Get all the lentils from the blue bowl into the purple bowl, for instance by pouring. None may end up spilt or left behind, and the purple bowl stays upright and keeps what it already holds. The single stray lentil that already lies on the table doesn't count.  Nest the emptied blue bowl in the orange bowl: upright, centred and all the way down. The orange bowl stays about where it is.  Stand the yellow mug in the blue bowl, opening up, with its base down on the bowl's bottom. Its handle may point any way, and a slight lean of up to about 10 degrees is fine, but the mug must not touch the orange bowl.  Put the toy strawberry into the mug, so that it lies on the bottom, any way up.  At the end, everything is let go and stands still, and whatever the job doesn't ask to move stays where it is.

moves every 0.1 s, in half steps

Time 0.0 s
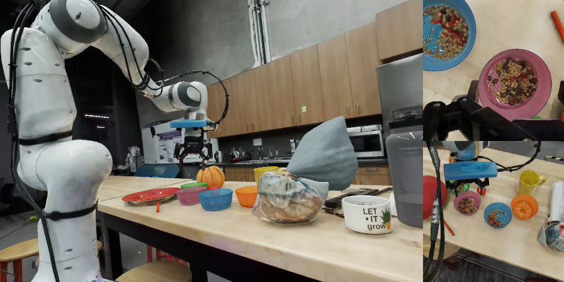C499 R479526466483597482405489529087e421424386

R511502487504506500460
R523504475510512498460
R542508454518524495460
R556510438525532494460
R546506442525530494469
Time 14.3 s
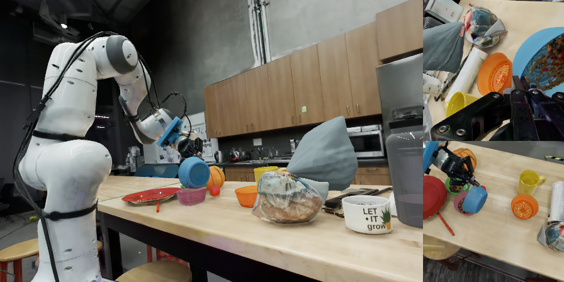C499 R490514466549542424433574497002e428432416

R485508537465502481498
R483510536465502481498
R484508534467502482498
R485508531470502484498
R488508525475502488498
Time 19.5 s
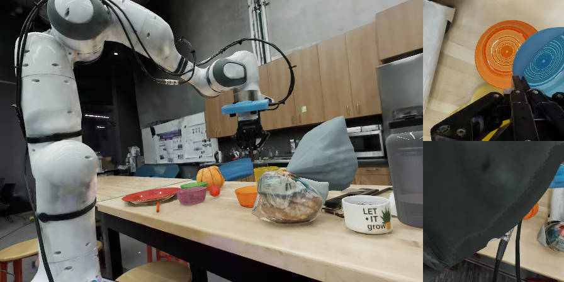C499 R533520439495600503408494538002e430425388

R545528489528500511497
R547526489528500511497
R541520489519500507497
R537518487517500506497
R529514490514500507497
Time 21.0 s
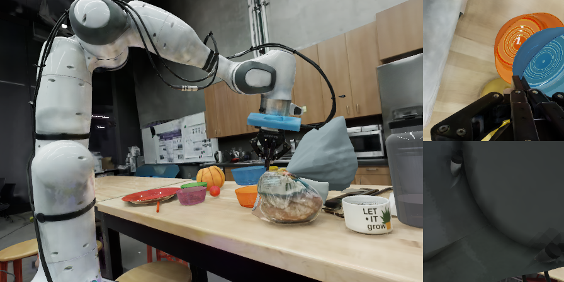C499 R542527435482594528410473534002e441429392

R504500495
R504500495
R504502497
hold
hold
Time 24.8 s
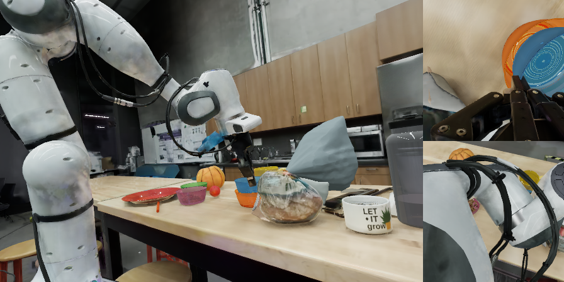C499 R528536425522595523521472594002e413424380

R494522495498504495498
R495522496498504495498
R497520496498504495498
R496516498498504495498
R498512499498502495497
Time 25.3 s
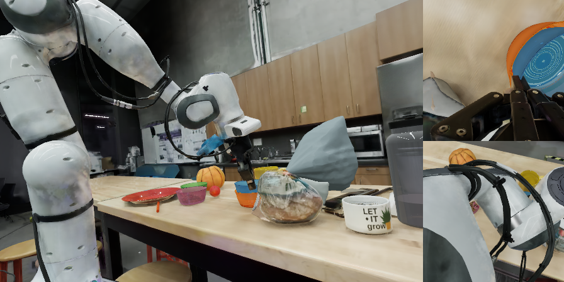C499 R528538425523595522521473594002e414424380

R497508501499502493498
R497506501499502493498
R497506501498502495498
R495506502
R495504502
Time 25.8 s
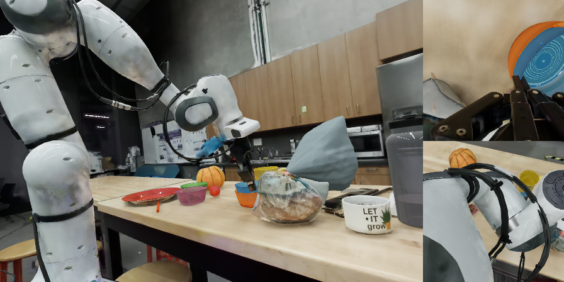C499 R528539424525594522522473594002e414424380

R496500503
hold
R499496502
hold
hold
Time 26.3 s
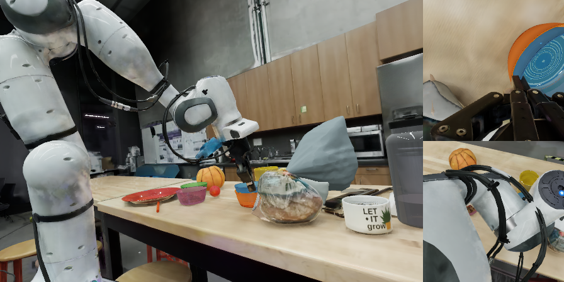C499 R528539425525594521521473594002e414424380

hold
hold
R498498499502500501518
R498500499502500501518
R498500499502500501516
R498502499502500501506
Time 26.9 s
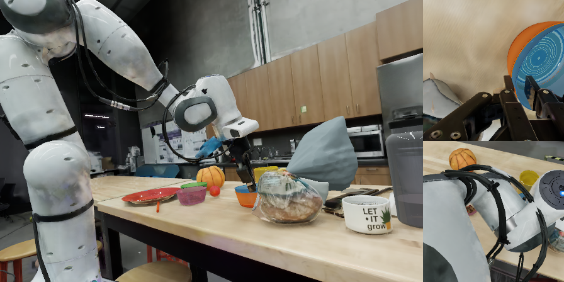C499 R528539425526594522522473594020e414424380

hold
hold
hold
hold
hold
hold
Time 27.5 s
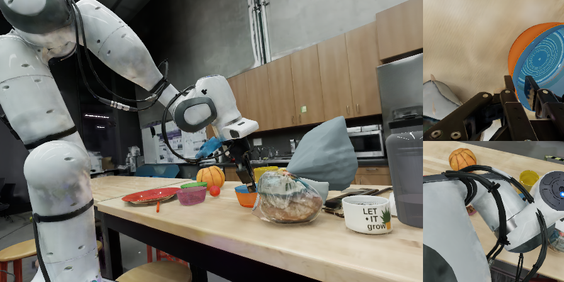C499 R528539425525594522522472594020e414424380

hold
hold
hold
hold
hold
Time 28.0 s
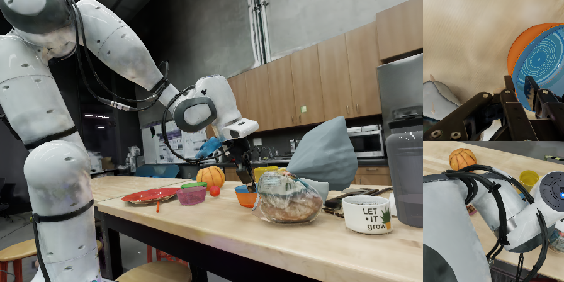C499 R528539425525594522522472594020e414424380

R502480505497496501514
R506462512495494502514
R513434537488480506512
R523412562482468509500
R532416577479464512500
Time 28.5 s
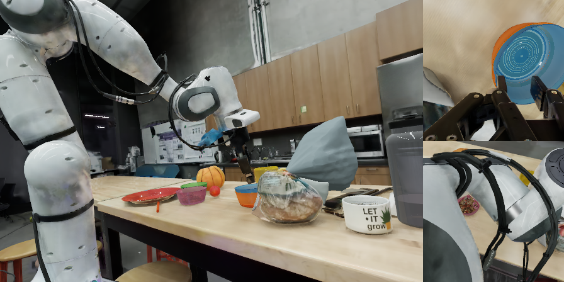C499 R528530430522595522513475596034e413424380

R538428583476462513500
R540454570477468511500
R545476573474468512500
R550488575474466512500
R550494573474468512500
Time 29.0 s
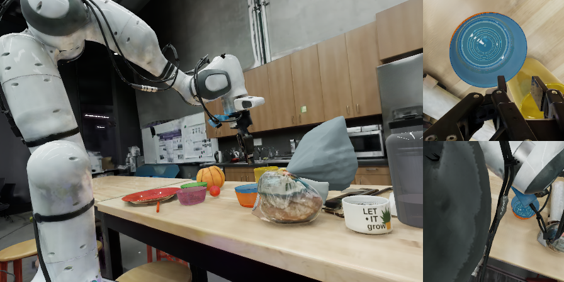C499 R532520445513598516492485599034e420424385

R553498579474468512500
R555502580474470512500
R554506577475472510500
R547508558480478508500
R544508548481482507500
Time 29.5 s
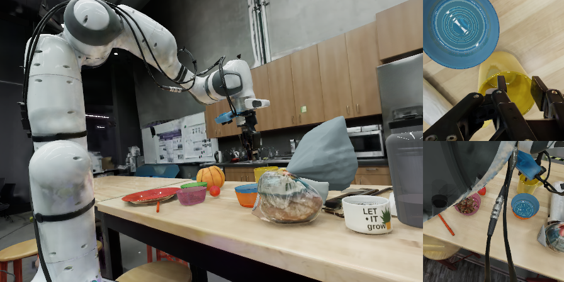C499 R537520459505600508475493597034e433426394

R540506537484484506500
R535502533484486506500
R532502531485488504500
R530502525485490504500
R526504519485492504500
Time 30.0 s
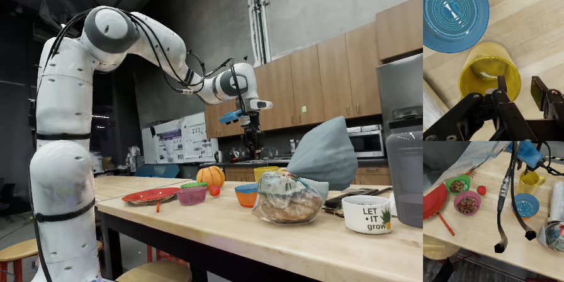C499 R540520466502600504467497594034e440429399

R525504517488492503500
R524504514488492503500
R523504513488494503500
R522504510488494503500
R520504505488496501500
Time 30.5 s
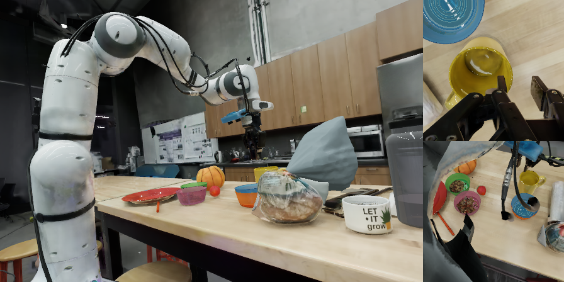C499 R542520470501600502462499593034e443431402

R518504500491498500500
R516504494491500500500
R514502493491500500500
R512502493491500500500
R513504495493502501500
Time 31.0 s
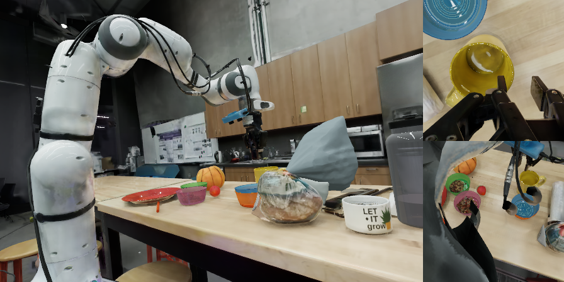C499 R543520469501600499461501592034e444432403

R510504498
R507502499
hold
hold
R497498496
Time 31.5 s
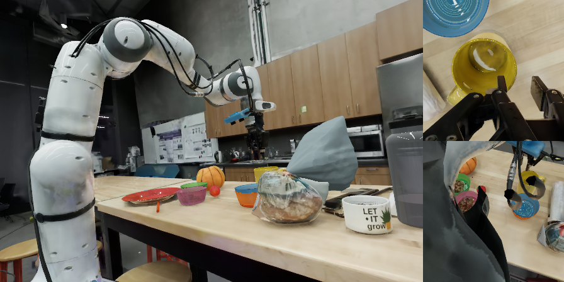C499 R544520470500600497462503592034e446433404

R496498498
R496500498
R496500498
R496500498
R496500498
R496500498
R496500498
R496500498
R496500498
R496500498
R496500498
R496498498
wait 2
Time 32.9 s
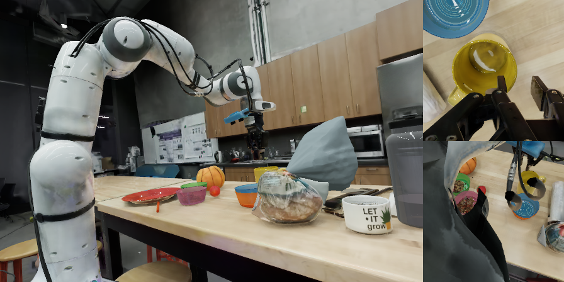C499 R544520469500600497462503593034e446433404

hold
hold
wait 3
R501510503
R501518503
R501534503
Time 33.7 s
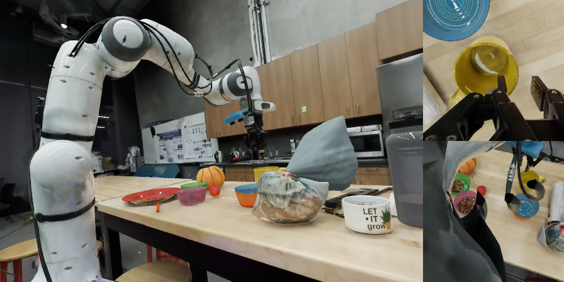C499 R543521469500600497462503593034e446433404

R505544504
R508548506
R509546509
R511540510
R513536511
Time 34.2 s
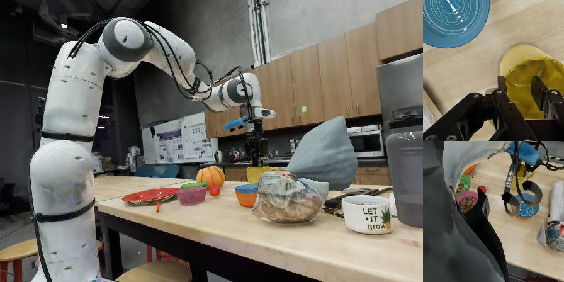C499 R542527468499600497462503593034e446433404

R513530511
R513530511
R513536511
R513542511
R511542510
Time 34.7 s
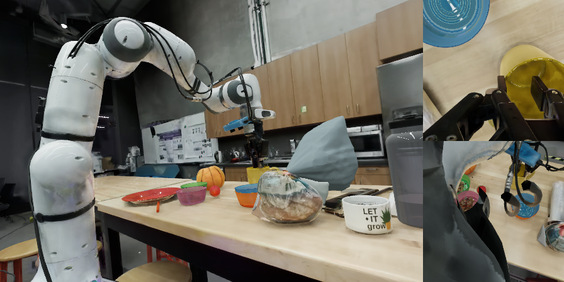C499 R542528468500600497462503593034e446433404

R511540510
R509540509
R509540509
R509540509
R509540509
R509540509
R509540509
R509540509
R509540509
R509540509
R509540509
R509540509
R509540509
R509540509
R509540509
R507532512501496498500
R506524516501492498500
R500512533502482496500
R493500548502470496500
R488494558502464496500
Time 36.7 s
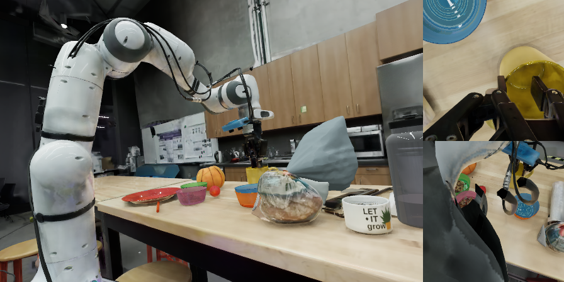C499 R541528471500600497456503590034e446433404

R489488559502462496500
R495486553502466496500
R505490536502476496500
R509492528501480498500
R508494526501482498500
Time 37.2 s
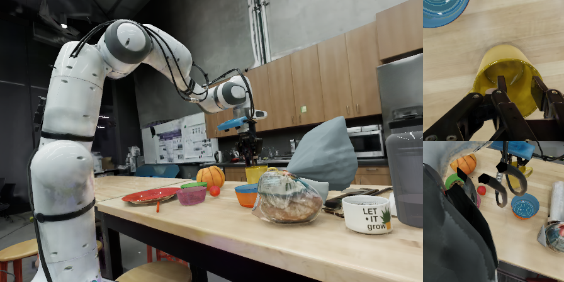C499 R538526478501600498442502582034e445433406

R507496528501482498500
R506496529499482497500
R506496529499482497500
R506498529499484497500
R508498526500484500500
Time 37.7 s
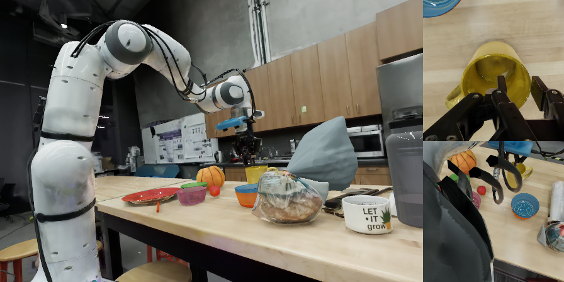C499 R536525481502600499436502577034e445433406

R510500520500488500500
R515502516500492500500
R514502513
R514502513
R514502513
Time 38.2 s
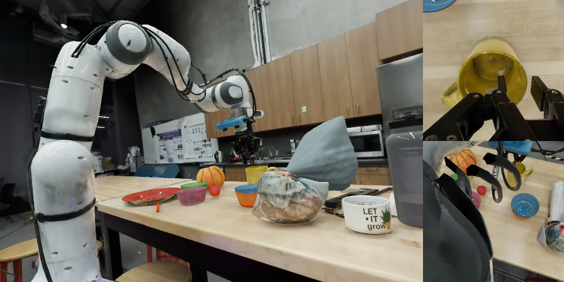C499 R536524482503600499434502575034e445433406

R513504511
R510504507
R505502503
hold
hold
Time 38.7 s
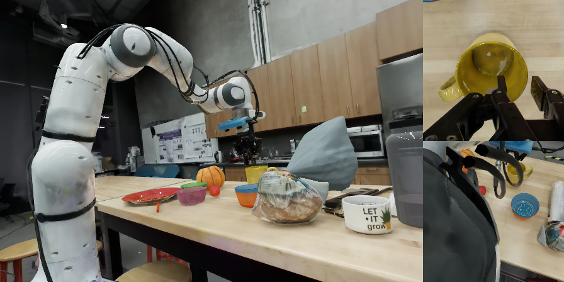C499 R538525484502600499433502574034e447434408

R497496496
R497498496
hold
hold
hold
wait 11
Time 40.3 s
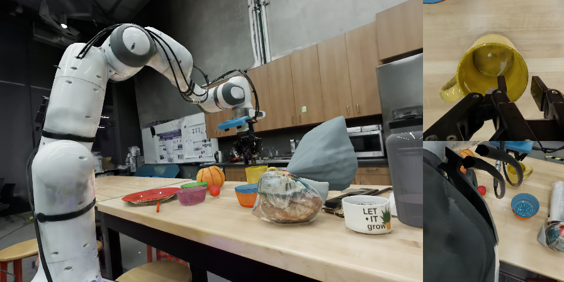C499 R538525484502600499433502574034e446434408

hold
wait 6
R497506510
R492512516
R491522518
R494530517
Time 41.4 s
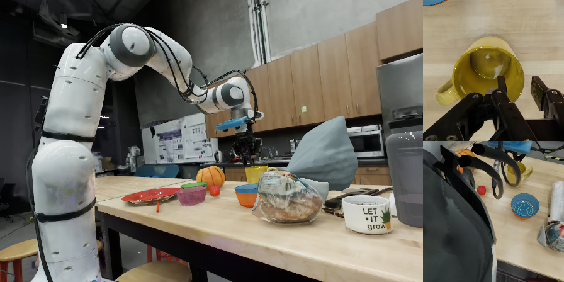C499 R536526484502600498432502573034e446434408

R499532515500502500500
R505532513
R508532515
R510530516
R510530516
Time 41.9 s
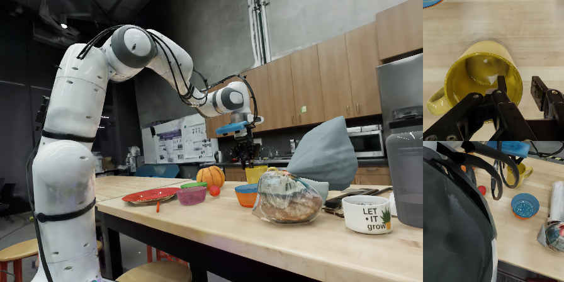C499 R535530484501600498432502573034e447435409

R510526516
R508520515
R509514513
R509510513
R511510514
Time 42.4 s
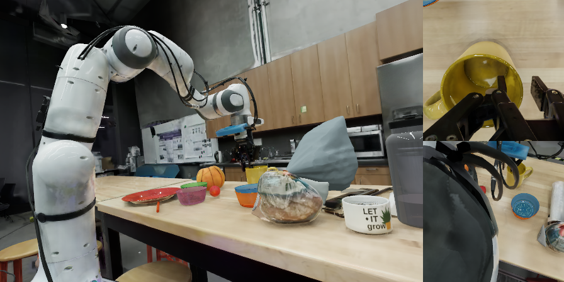C499 R535532485501600498432502573034e447435409

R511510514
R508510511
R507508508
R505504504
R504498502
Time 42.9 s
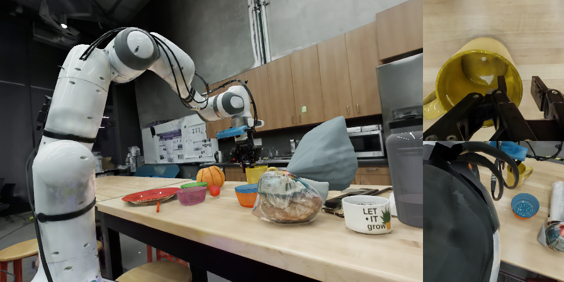C499 R535533486501600499433502574034e448436410

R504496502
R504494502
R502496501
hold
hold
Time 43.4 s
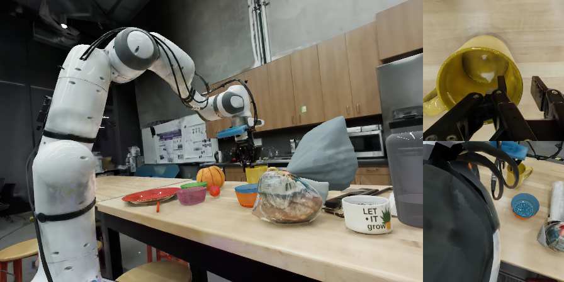C499 R536533486502600499433502574034e448436410

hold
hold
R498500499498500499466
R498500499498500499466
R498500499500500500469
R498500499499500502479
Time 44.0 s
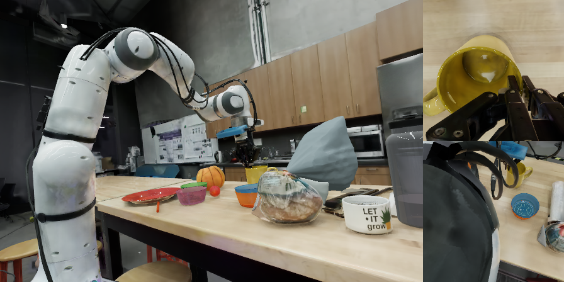C499 R536533486503600498433503574010e448436410

R501500498499500502488
R499502497499500502492
R499502497499500502492
R499502497499500502492
hold
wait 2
